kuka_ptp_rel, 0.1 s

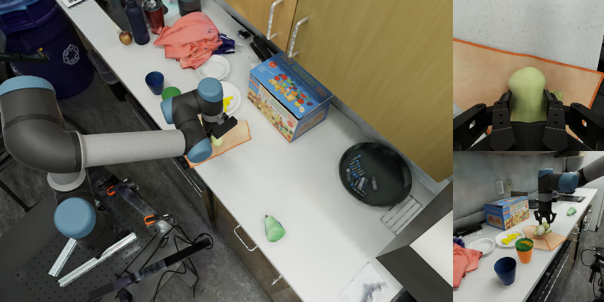R joints -207 -79 108 -118 -90 72, 529 -117 63, 0 0 -100, -99 15 0, 38. Camera 106 -534 1120, 34 29 -89, 64 -76 0

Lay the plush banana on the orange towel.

PTP_REL {A1 -0.03, A2 0.26, A3 0.28, A4 -0.55, A5 0.00, A6 -0.02}
GRIP(0.2)
